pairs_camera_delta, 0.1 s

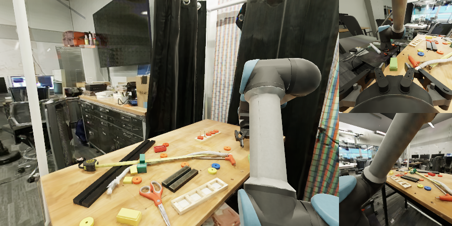R 396 159 810, -24 61 -75, -96 -4 27, 62. Camera 418, -3 -97 -24

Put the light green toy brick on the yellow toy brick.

position x=-1 y=+18 z=-16 rotation rx=+2.0 ry=+0.4 rz=-0.3 grip=-1
